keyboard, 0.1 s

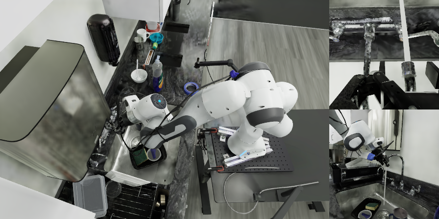R -245 869 491, -65 75 12, -20 -2 -98, 63. Camera 1081, 0 83 56, 100 0 0

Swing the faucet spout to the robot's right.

> a3 w1
